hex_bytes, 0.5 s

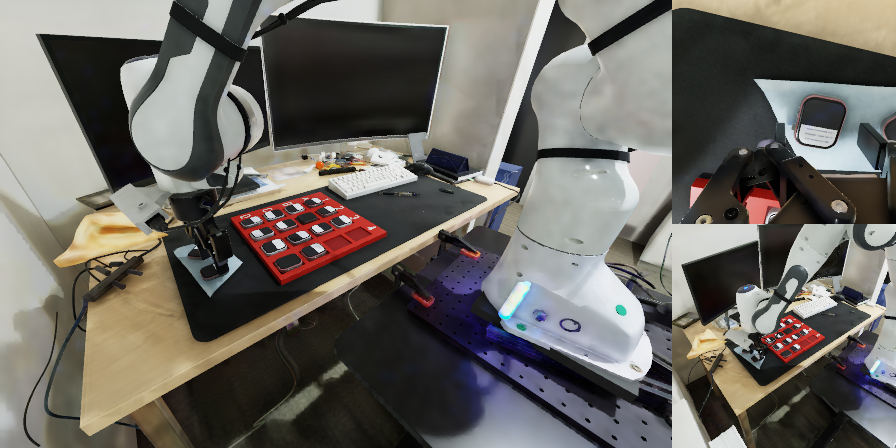R -242 339 410, 1 100 0, -75 0 66, 65. Camera 368, 0 52 86, 100 -1 0

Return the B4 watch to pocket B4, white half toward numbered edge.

8018098607F07F097F403
